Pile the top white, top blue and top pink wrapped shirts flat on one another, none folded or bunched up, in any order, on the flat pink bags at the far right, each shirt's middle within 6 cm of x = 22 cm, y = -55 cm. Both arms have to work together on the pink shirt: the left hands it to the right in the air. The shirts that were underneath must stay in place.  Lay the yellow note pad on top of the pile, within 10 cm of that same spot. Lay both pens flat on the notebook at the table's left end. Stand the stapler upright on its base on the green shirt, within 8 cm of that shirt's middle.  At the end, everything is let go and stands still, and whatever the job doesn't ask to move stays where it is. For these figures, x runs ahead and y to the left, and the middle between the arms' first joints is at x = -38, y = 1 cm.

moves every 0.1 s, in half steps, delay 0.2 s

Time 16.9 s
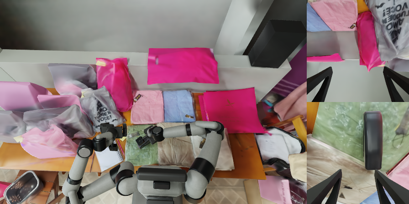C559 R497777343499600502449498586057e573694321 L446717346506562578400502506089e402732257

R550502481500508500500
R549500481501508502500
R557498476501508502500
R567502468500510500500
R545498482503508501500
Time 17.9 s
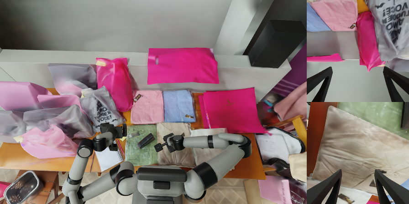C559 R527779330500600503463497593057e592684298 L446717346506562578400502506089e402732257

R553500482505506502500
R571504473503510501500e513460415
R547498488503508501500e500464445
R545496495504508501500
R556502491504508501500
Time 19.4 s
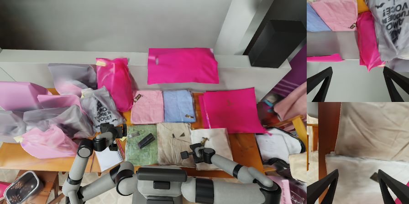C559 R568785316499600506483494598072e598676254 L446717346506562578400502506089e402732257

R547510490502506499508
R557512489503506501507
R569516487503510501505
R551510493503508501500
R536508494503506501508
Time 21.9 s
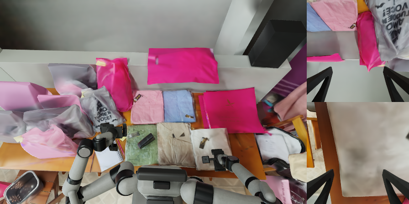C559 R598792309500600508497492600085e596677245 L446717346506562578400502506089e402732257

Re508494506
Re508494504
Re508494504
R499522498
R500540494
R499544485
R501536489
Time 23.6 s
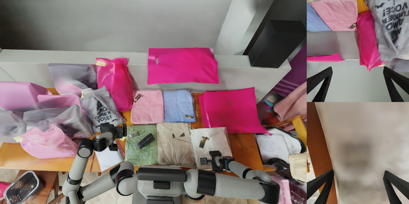C559 R597803310499599511497489599077e600679258 L446717346506562578400502506089e402732257

R500506483
R502504480
R502502489
R502502493
R502504495496500499500
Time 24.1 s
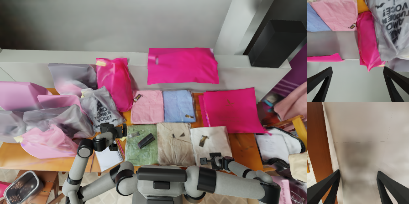C559 R598804309500600510498490599062e601680258 L446717346506562578400502506089e402732257

R501508496494500500500
R499510498492500501500
R496510499492498501500
R497508499
R497504499
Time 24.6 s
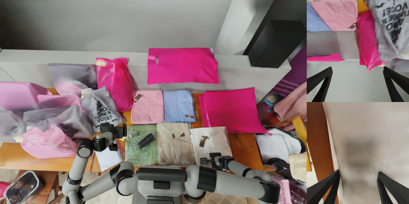C559 R598805309500600506498494600062e601680259 L446717346506562578400502506089e402732257

R497504499498500501490
R497504499498500501490
R497504499498500501491
R497502499501500502492
R497502499501500502492
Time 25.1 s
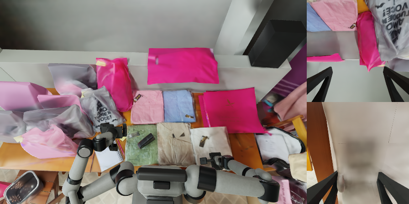C559 R598805309500600505497495600061e602681260 L446717346506562578400502506089e402732257

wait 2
R497502497
hold
R497502497
R497502499
R497502499
R497502499
R497502499
R499502498
R499502498
R499502498
R497502499
R515500506500508500490
R534500514500514500490
R546500518500518500490
R553498518499518498490
R544500529500514500490
R536500545502510499490
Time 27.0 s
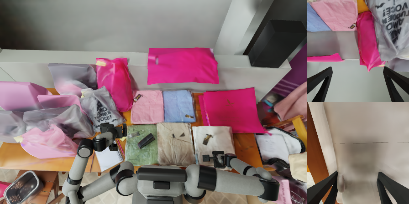C559 R605805312501600505509495599061e602681262 L446717346506562578400502506089e402732257

R532500561504506499490
R523500568504504501490
R513500549
R509500552504502501490
R516500564504504501490
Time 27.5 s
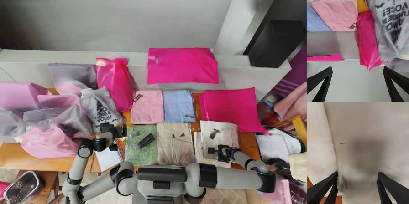C559 R614805324502600506515493599061e603684269 L446717346506562578400502506089e402732257

R511498557
R506500553505500502490
R516500560505504502490
R512500553
R507502551503500501490
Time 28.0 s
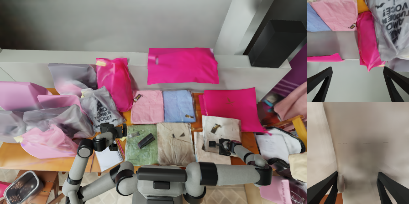C559 R618805334503600508519492598061e604687275 L446717346506562578400502506089e402732257

R513500563503502501490
R509500556
R504502554505502502490
R514502559505504502490
R511500551506502500490
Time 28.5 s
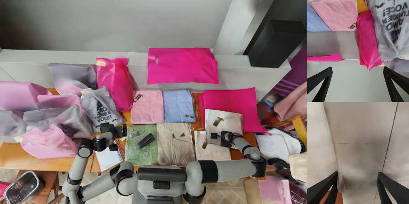C559 R623805347503600509522490597061e603691284 L446717346506562578400502506089e402732257

R504504549504502501490
R515502562
R508502554505502502490e500528523
R500504544503500503490e500526519
R516504545502502499490
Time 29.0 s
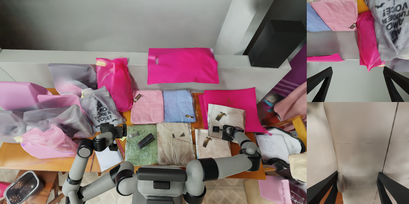C559 R629804361504599513526486595061e602697291 L446717346506562578400502506089e402732257

R526504557506502498490
R519504555506502500490
R505504534
R504504530
R509502533502498499490
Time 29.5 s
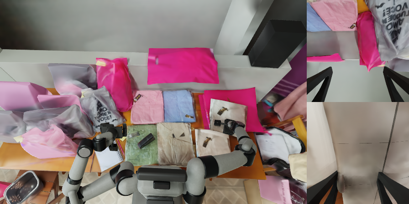C559 R634804371505599516530483594061e601703297 L446717346506562578400502506089e402732257

R509504537
R500504523
R498504520503500501490
R501504521
R501504523
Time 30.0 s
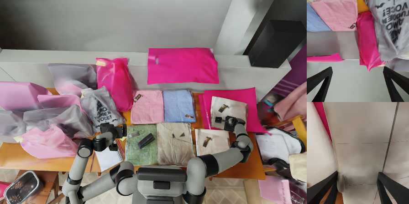C559 R637804376506599516531483594061e599706302 L446717346506562578400502506089e402732257

R498504518
R497504516504498499490
R497504516
R500504517
R500504517
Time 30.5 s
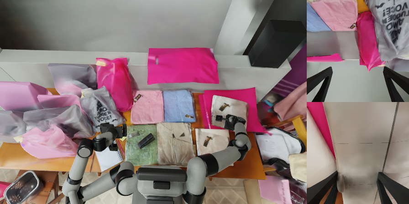C559 R639804379506598517531482593061e597708305 L446717346506562578400502506089e402732257

R496504512
R493504511
R492504509
R492502509
R492502507
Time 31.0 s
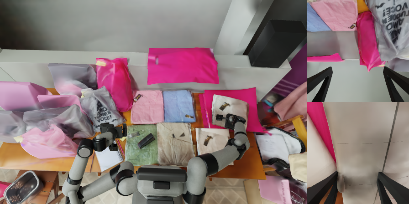C559 R640804381507598517531482593061e597710306 L446717346506562578400502506089e402732257

R492502507
R494502506
R496502506
R496502506
R496502506
R494502506
R492502507
R494502506
R494502506
R492502507
R491500505
R492498503
R496494501503500501517
R496492499503500501517
R495466498500500500513
R499442496
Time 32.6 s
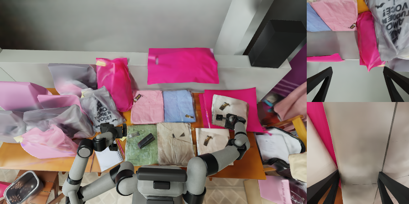C559 R639804381506598519530480593073e597708305 L446717346506562578400502506089e402732257

R479434507500498500500
R463436517502498499500
R460462514
R452472514498494501500
R443474513497494499500
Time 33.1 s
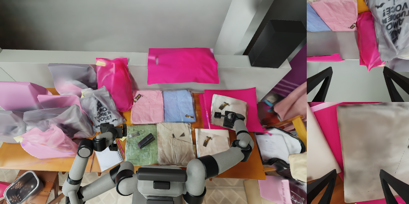C559 R631794383505598518528482594075e598701302 L446717346506562578400502506089e402732257

R431472520498492501500
R455476516
R458480512500496500500
R446486510498494501500
R427484517498492501500
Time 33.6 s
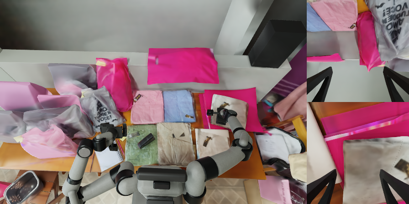C559 R619791386505599516523483596075e597697302 L446717346506562578400502506089e402732257

R452484514
R451490511498494501505
R443494507496494501505
R429494510496494501500
R443492511499494503500
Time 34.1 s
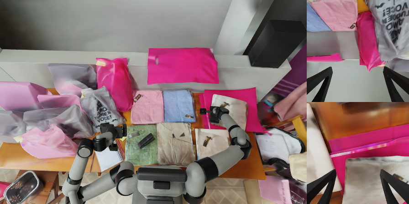C559 R605790388504599514518485597079e595696303 L446717346506562578400502506089e402732257

R448494509498494501500
R446496508497494499500
R430496511498492501500e492506513
R442494509499492503500e496506508
R451492511498494501506
